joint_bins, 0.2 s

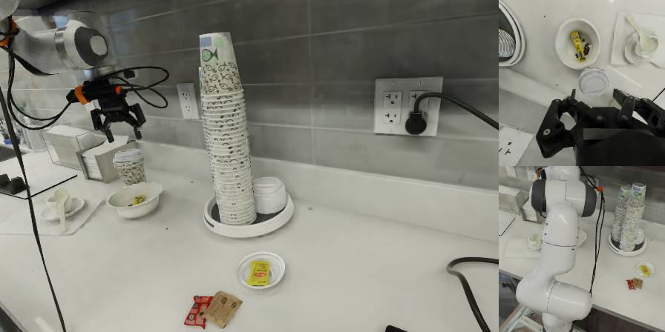R joints 14 31 20 -91 -15 122 4, 603 355 181, 4 -1 -100, -58 81 -3, 88. Camera 215 -515 423, 67 64 -39, 65 -75 -11

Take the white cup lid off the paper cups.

128 129 128 129 128 127 128 254
